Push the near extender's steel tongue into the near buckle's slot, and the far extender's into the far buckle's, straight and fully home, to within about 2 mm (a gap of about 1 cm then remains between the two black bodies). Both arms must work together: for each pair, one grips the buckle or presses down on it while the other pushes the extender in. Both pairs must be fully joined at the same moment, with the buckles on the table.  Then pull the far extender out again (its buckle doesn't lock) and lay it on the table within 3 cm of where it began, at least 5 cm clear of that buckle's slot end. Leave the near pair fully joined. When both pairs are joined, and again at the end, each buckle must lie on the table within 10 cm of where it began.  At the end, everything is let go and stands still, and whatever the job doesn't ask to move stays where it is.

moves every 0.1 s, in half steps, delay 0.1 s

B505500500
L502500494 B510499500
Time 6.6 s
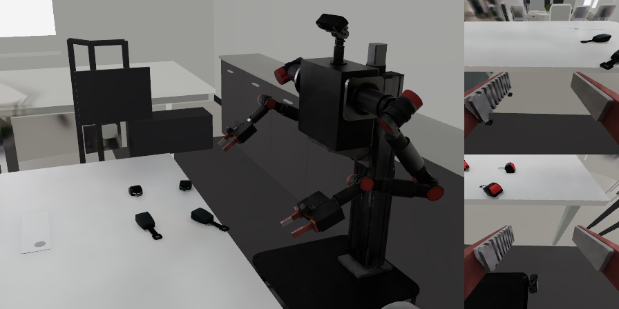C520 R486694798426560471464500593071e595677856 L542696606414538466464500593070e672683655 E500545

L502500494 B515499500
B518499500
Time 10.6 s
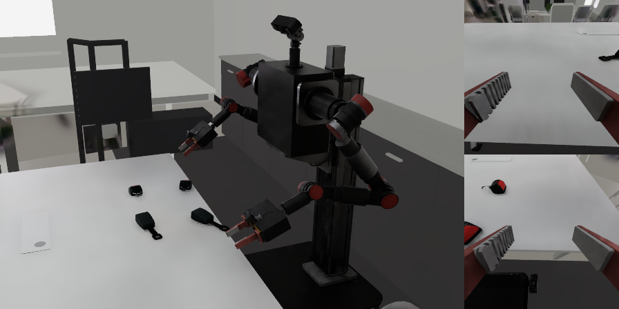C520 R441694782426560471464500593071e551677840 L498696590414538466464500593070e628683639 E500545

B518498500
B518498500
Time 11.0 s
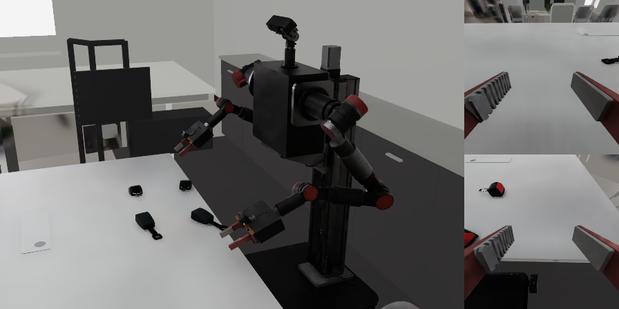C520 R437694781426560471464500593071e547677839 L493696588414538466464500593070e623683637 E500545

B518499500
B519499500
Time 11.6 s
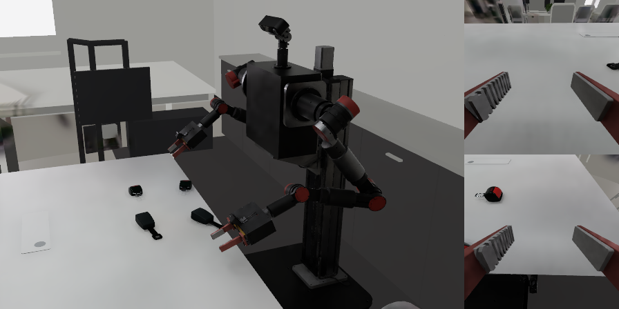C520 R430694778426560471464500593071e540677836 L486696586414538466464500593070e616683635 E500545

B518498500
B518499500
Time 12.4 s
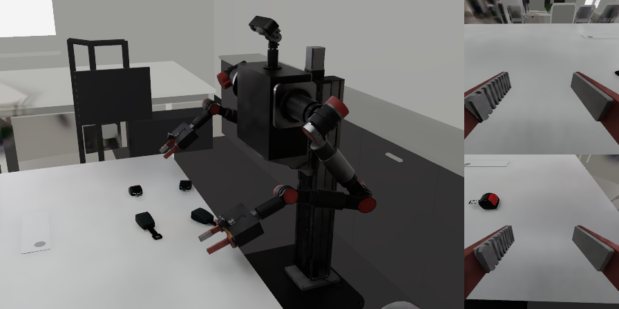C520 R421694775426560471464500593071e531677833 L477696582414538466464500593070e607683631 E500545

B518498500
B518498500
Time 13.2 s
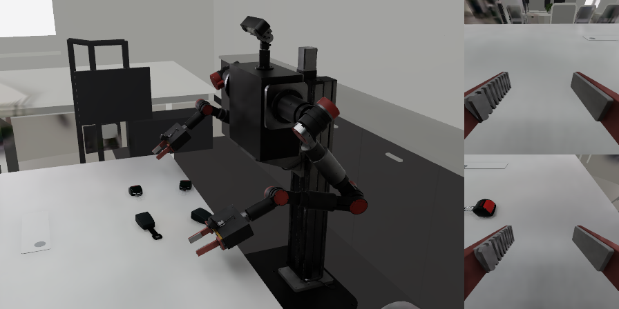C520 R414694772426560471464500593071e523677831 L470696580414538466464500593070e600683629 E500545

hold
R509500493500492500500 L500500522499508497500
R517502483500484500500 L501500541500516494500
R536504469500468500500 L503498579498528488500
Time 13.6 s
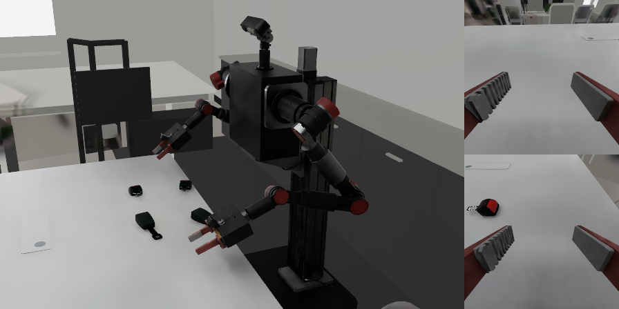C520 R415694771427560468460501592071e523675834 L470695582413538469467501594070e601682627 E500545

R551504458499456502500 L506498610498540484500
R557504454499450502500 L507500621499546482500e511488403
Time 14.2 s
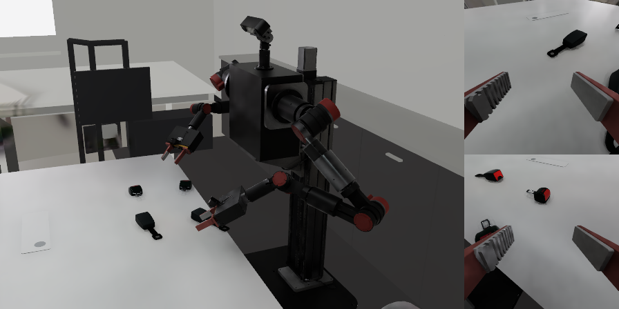C520 R432695756453559434419501558071e511656861 L472696621417555510515504599070e592671576 E500545

R560506453500448500500 L505500623494548483500
R554504457497454501500 L501498615497546486500
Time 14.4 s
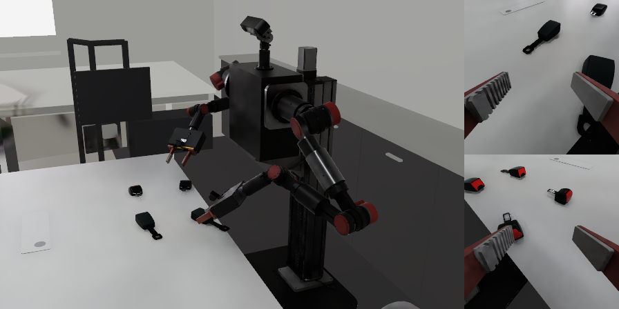C520 R439696750467558426409500541071e502651866 L473697634425562523534506594070e577669567 E500545

R546502460497460501500 L502498608500540485500
R539504466500466500500 L503502590501530487500e441558578
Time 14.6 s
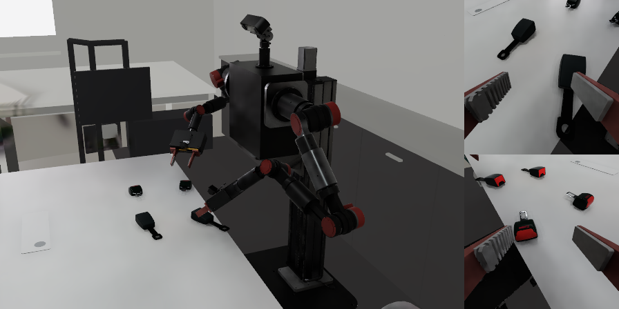C520 R445697746480557421403500525071e496650867 L474698646434567534549504587070e569674573 E500545

R530502473500472500500 L503502572502524490500e448538559
R520500482498480499500 L502502548500518494500
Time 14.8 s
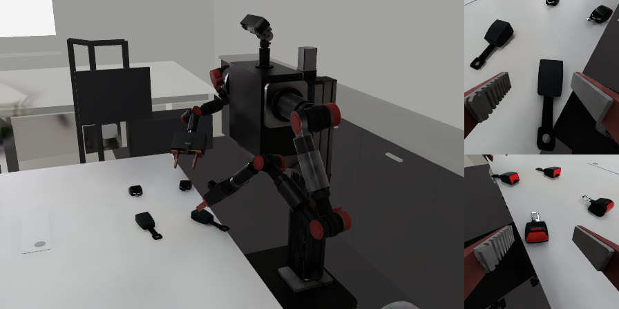C520 R449698743490558419401500513071e492653865 L475698656441569542559501581070e563680580 E500545

R513500490500488500500 L501500529500510496500
R507500494 L501500513e493514529
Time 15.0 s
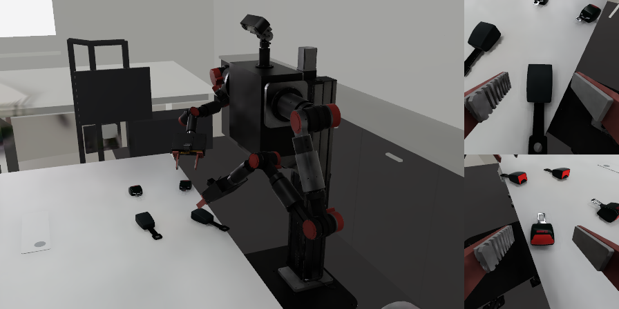C520 R451698741495558418400500506071e490655864 L475698660445570545563500577070e559682584 E500545

L499498504e505512526
hold
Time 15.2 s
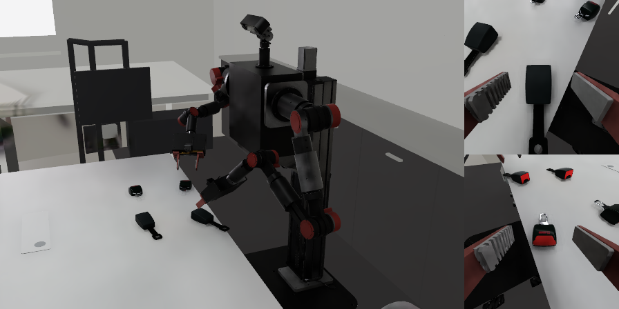C520 R451698741496558418400500505071e489656863 L475698661446571545565501576070e558683585 E500545

hold
hold
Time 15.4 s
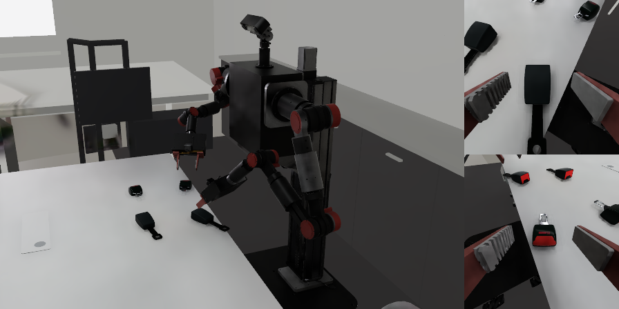C520 R451698741496558418400500505071e489656863 L475698661446571545565500576070e559683586 E500545

R499514493 L493514501
R495528485 L486528503
R494542478 L481540510e521516539
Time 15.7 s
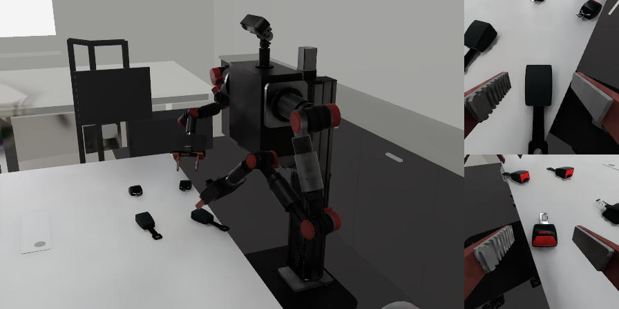C520 R451700740496558418400500505071e490658862 L473700661446571545564500576070e559683587 E500545

R496552473 L479552515e527524556
R497544475 L483546517
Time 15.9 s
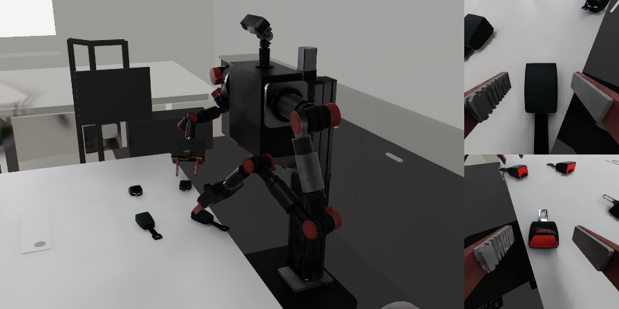C520 R451705737496558418400500504071e490662859 L471705662446571545565501576070e561685590 E500545

R498536478 L486538514
R500524485 L490524509e515512538
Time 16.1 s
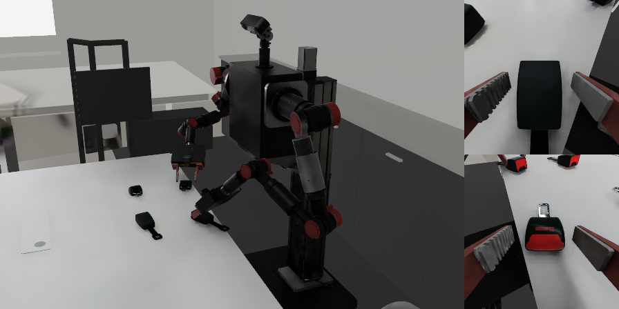C520 R450710735497558419400500504071e491665856 L469710664446571545565500576070e563686594 E500545

R499514491 L494514504e516514545
R500506496498500499460 L499506504501500498460
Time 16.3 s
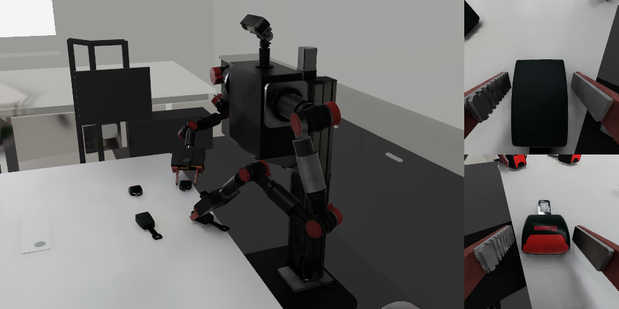C520 R450713734497558418400501504071e491667854 L468712665446571545565501576070e564687597 E500545

R500502500498500499460 L499500502500502500460
R500500500500500500460 L500498500500500500460e506504517
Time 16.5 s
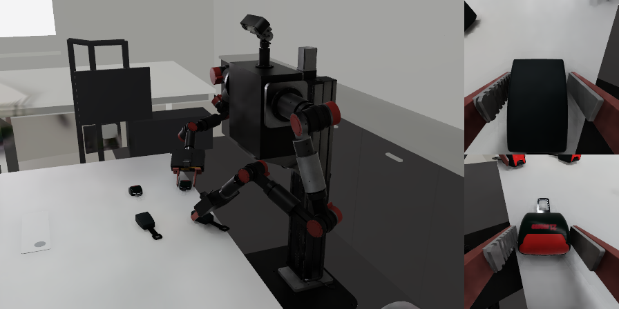C520 R450713733497557418400500504056e491667854 L468713665446571546565500576055e565688599 E500545

R500498500500500500460 L500500500500500500460e507504520
R500498500500500500460 L499498502500500500460
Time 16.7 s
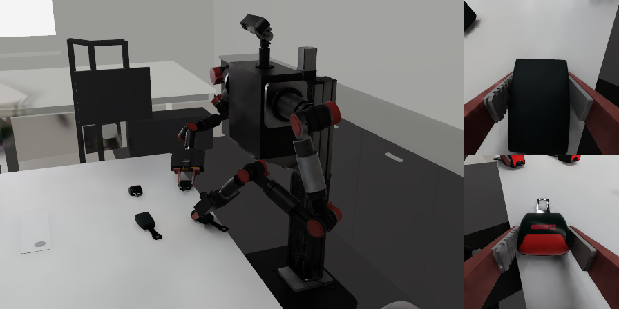C520 R450713733497557418400500504051e491667854 L468713665446571546565500576050e566688600 E500545

R500500500500500500460 L500498500500500500460
hold
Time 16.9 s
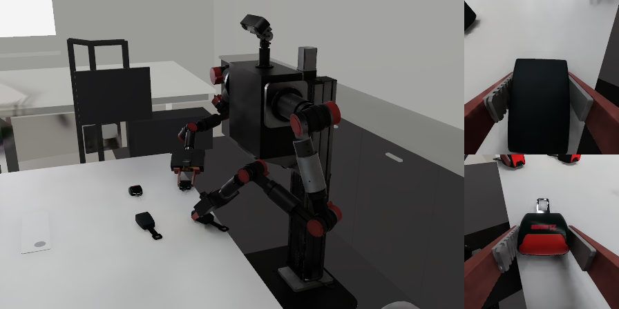C520 R450713733497557418400500504051e491667854 L468713665446571545565500576050e566689601 E500545

hold
hold
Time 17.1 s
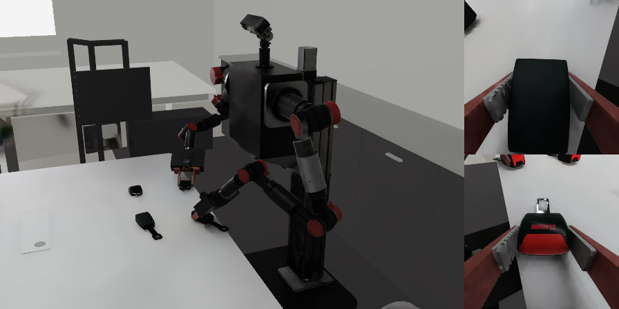C520 R450713733497557418400500504051e491667854 L468713665446571545565500576050e566689601 E500545

R501494487500496500490 L500500500500502500490
R501488475500490500490 L500500500500506500490
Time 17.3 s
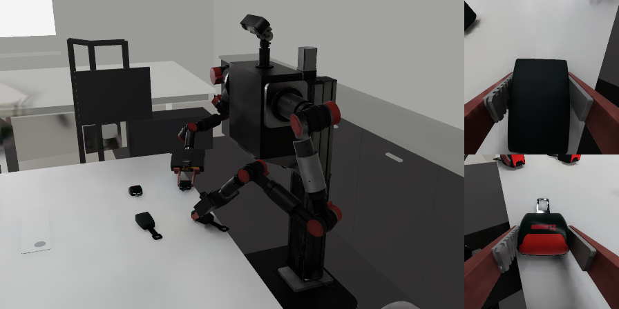C520 R450713733497557418400500504051e491668853 L468713665447571546565500576050e566688601 E500545

R500488446500480500490 L500500500500510500490
R499488422500472500490 L502500501500514500490e488496491
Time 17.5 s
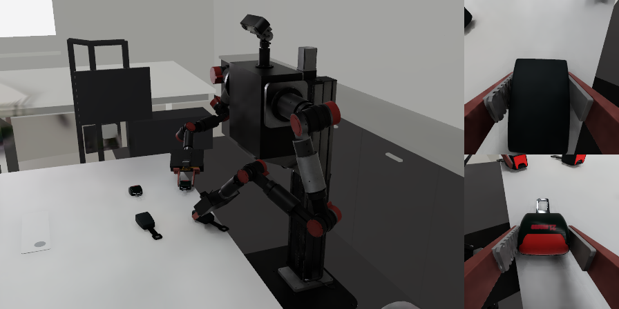C520 R450712729501558418400500499051e487671850 L469713666448571548568500574050e565688600 E500545

R501490406499466502490 L500500500500516500490e486496492
R499492394497462501490 L501498503500518500490
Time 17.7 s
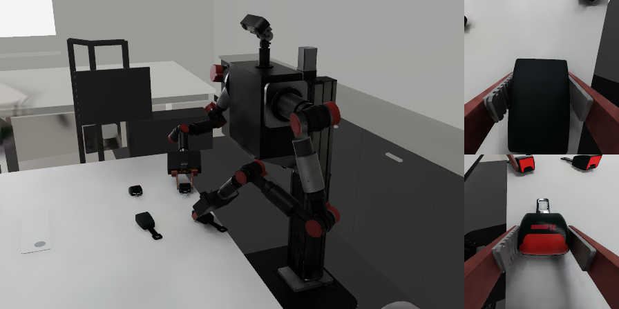C520 R450712721511558419401500487051e480677840 L469713666451571551572500570050e564688598 E500545

R504494392498462499490 L500498500500516500490
R508498400500464500490 L500500500501514498490
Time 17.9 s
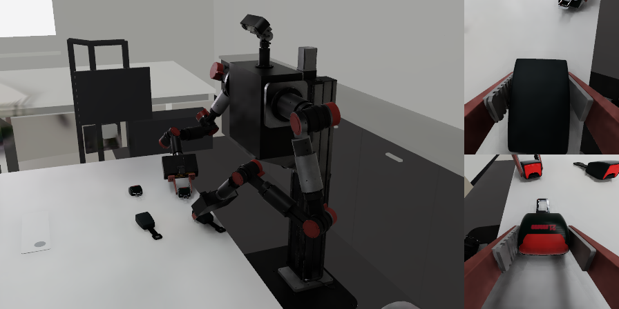C520 R451712709522557421404501474051e470681828 L469713666454571554576500565050e561687596 E500545

R505498412499468502490 L500500500500512500490
R511502425500474500490 L498498499500508500490e493498497
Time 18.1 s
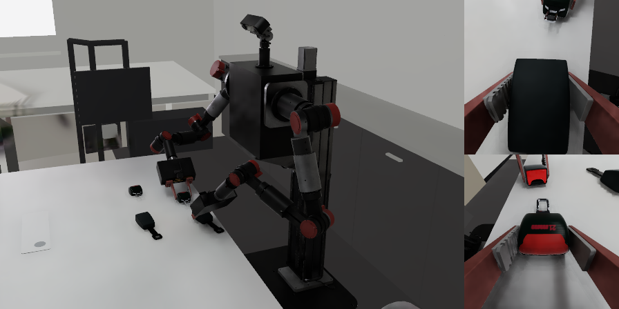C520 R451712699532557425408500461051e463683815 L469713666457571556579500561050e559686593 E500545

R514502439498478499490 L501498498500506500490e496500505
R514502454498482499490
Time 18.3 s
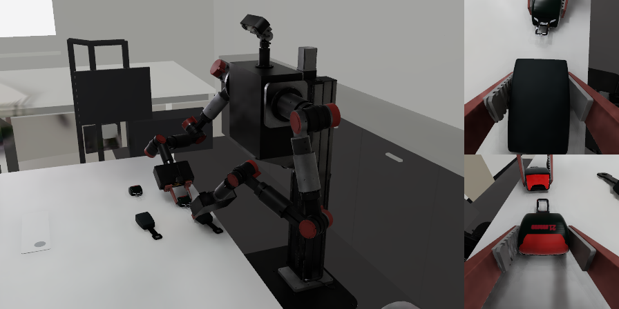C520 R452713692539557428412500453051e458683806 L469713666459571557581500559050e558686593 E500545

R513502468500488500490
R510500480500492500490
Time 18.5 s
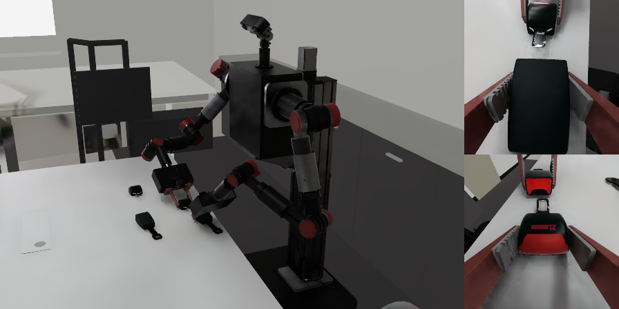C520 R454713687543557430415500448051e456682800 L469713666459571557581500558050e558686593 E500545

R506500491
hold
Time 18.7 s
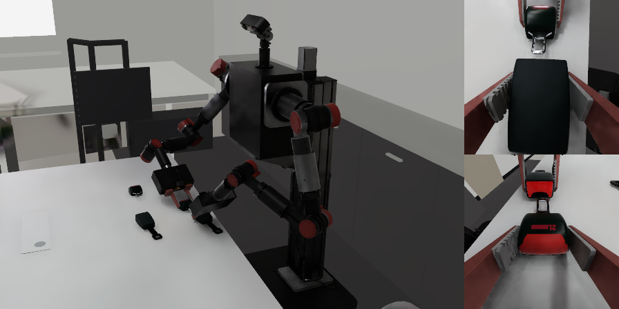C520 R455713686545557431416500445051e455682798 L469713666459571557581500558050e558686593 E500545

hold
hold
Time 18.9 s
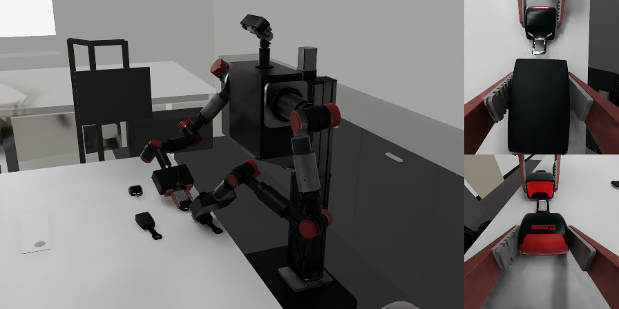C520 R455713685545557431416500445051e455682797 L469713666459571558581500558050e558686593 E500545

R506500496 L500500500
R513500494500502500490
R516500487
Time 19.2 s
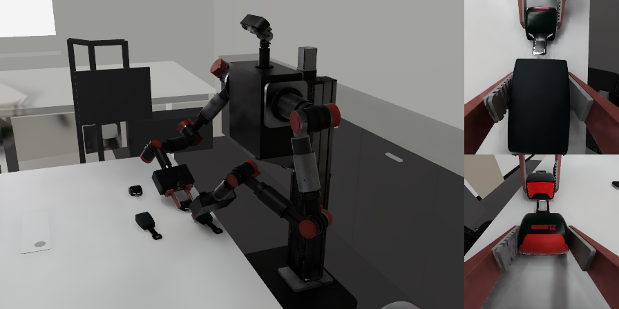C520 R455713685545557431416500445051e455682797 L469713666459571558581500558050e558686593 E500545

R516500483
R514500480
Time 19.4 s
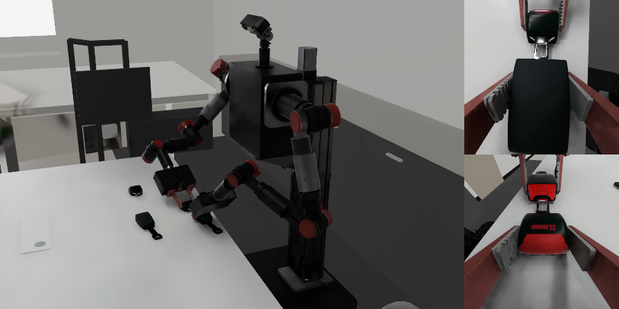C520 R457713684545557431416500445051e456683797 L469713666459571558581500558050e558686593 E500545

R513498477
R513498479
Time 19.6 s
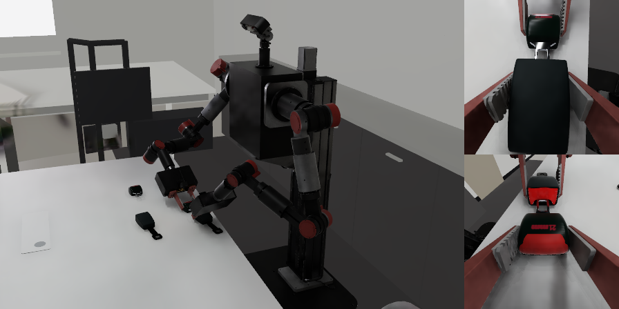C520 R459713681545557431416500445051e456683795 L469713666459571558581500558050e558686593 E500545

R512498481
R511500483
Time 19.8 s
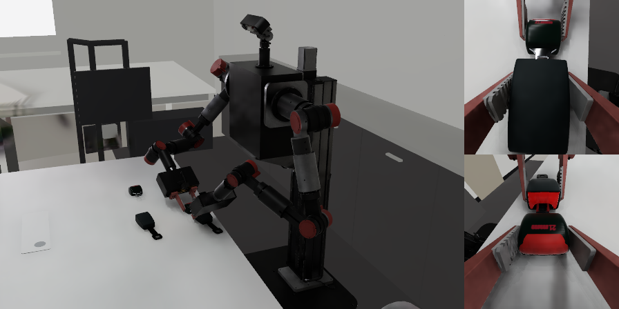C520 R460713679545557431416500445051e457683793 L469713666459571558581500558050e558686593 E500545

R511498483
R510498487
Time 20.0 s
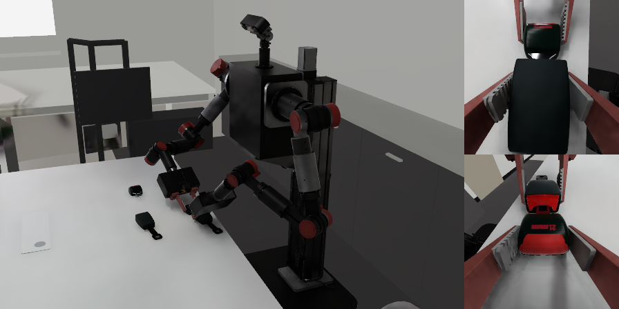C520 R461713677545557431416500445051e457683792 L469713666459571557581500558050e558686593 E500545

R509498488
R506498491 Le502504512
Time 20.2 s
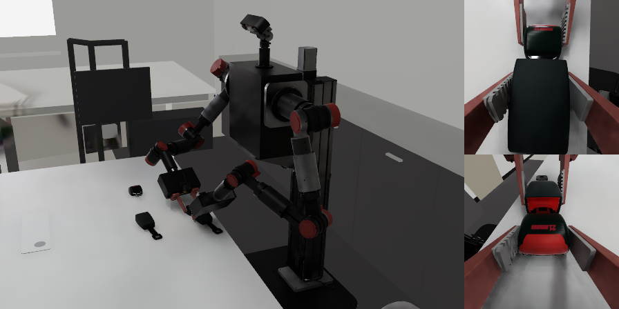C520 R462713676545557431416500446051e457683791 L469713665459571557581500558050e558686593 E500545

R507498492 Le502504512
R502500494
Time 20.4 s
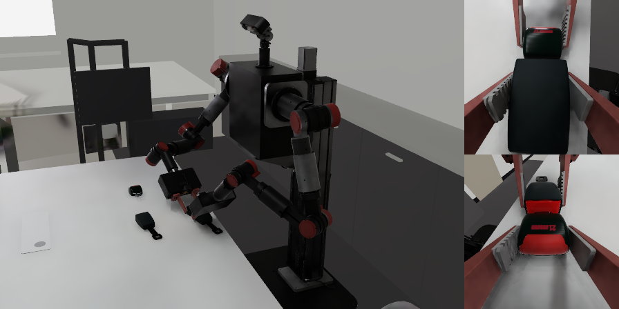C520 R462713675545557431416500446051e458683790 L469713665459571557581500558050e558686593 E500545

hold
R498498506
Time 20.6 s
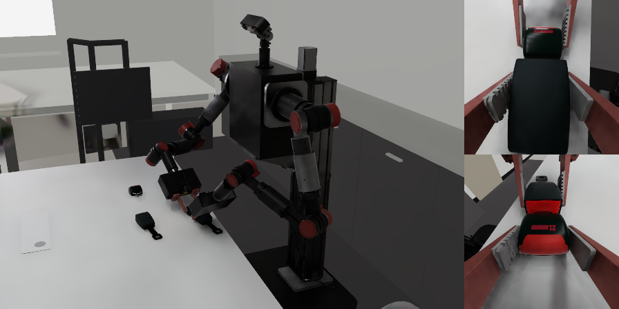C520 R462713675545557431416500446051e458683790 L469713665459571557581500558050e558686594 E500545

R493498512
R493500512
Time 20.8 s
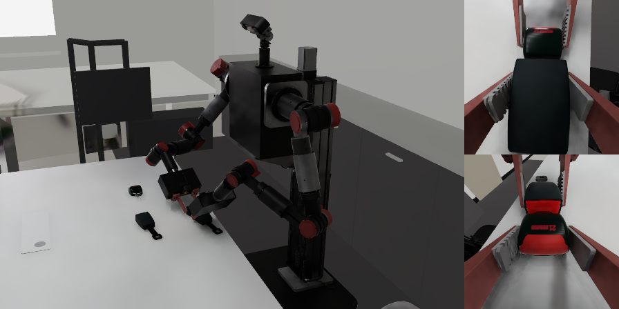C520 R462713675545557431416500446051e458683790 L469713665459571557581500558050e558686594 E500545

R494500510
R497500507
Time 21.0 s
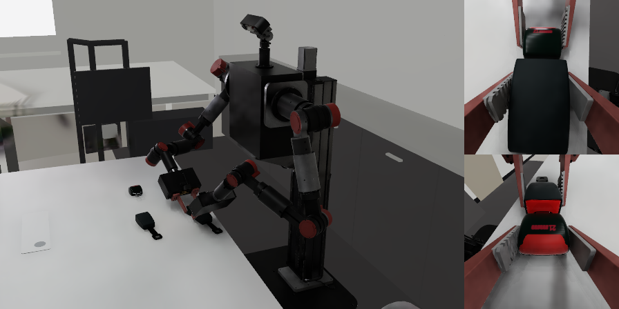C520 R462713676545556431416501446051e458683791 L469713666459571558582500558050e558686594 E500545

hold
hold
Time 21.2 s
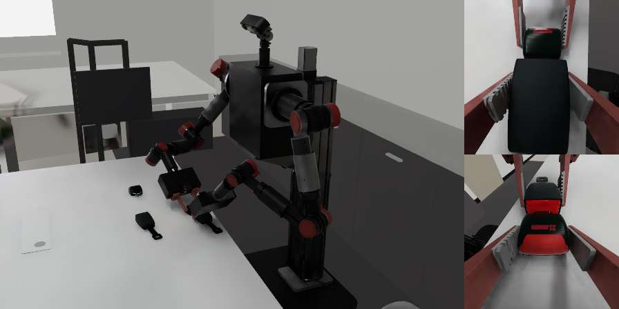C520 R462713676545556431416501446051e458683791 L469713666459571558582500558050e558686594 E500545

hold
R501500498500500500521 L498500499500500500521
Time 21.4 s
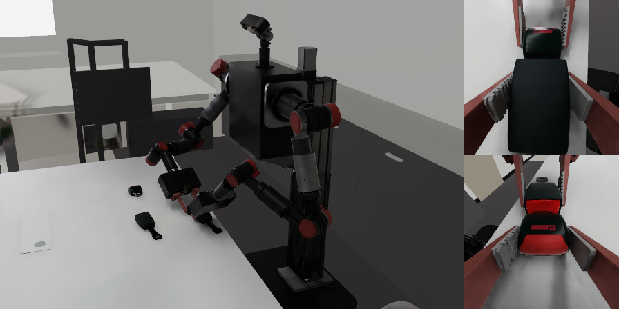C520 R462713677545556431416501446051e458683791 L469713666459571558582500558050e558686594 E500545

R501500496500500500521 L498500499500500500521
R499490504500500500517 L501490496500500500517
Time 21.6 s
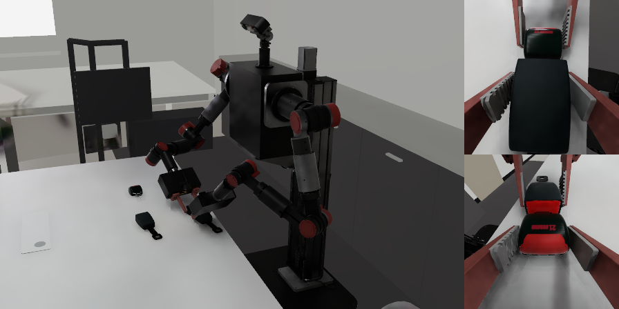C520 R462713677545556431416501446059e458683791 L469713666459571558582500558059e558686594 E500545

R494480509 L507482494500502500505
R490466515 L509466488
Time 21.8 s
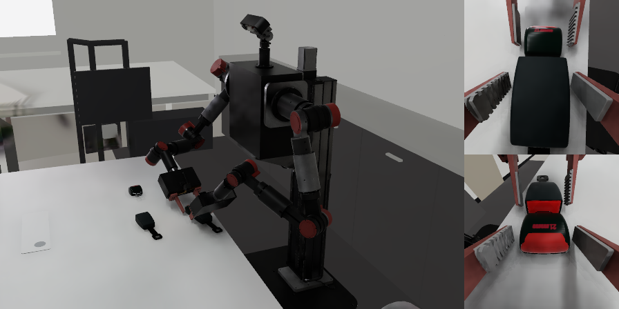C520 R462712677545557431416501445070e457683792 L469712665459571557582500557070e558686594 E500545

R486454518 L510452485
R460456536 L488454480
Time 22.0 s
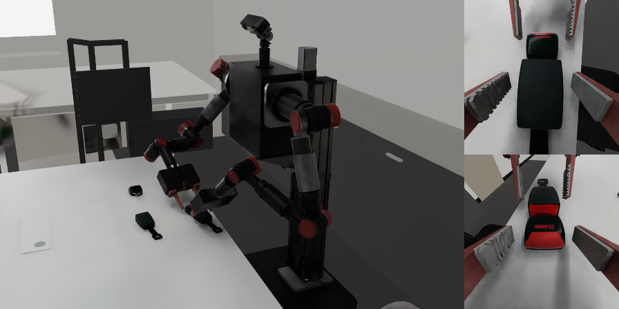C520 R461709679545557431416501446070e456683793 L470708664460571558582500557070e557685592 E500545

R435462554499502502500 L464462477
R413474567499504502500 L434474476500504500500
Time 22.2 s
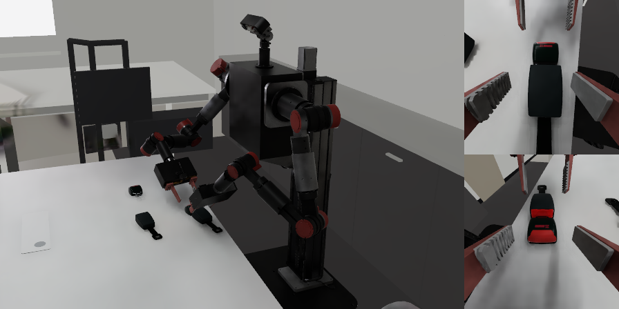C520 R456704684545557431416501446070e453681795 L468703661460571558582500557070e554684590 E500545

R396486577500506500500 L411484475500506500500
R393494578 L406492477
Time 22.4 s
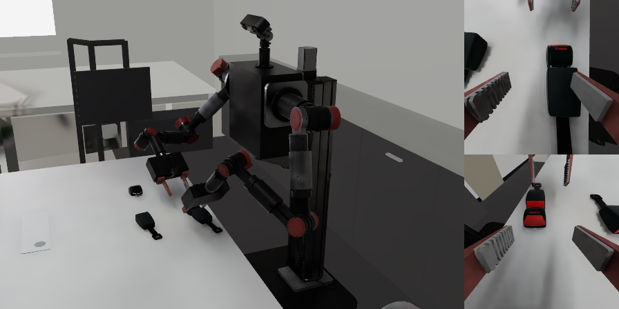C520 R446701691544557430416500447070e450679800 L461702658461572557583500556070e546682587 E500545

R391498579500504500500 L402494480502504501500
R392500575500506500500 L408498483
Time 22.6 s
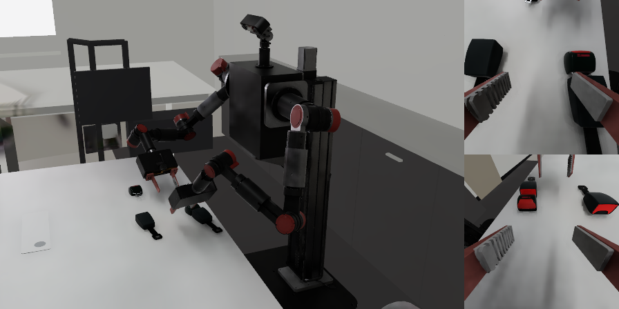C520 R434701700543557430415500448070e446676804 L451702655462572558584500555070e538678586 E500545

R392502575501506498500 L413500485500504500500
R398504571501506498500 L423500488
